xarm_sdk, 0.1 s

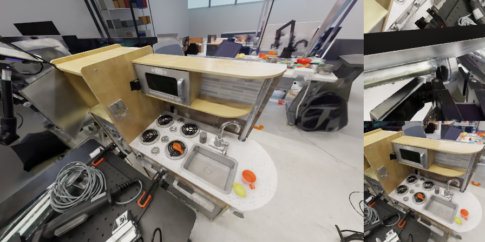R 281 362 349, 3 -65 -76, -73 -53 43, 26. Camera 291 -296 574, 58 44 -68, 55 -83 -7
arm.set_servo_cartesian([281.4, 361.8, 349.4, 150.6, -29.1, -38.5])
arm.set_gripper_position(250)

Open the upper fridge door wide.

arm.set_servo_cartesian([252.8, 404.9, 345.4, 148.5, -27.7, -49.9])
arm.set_gripper_position(0)
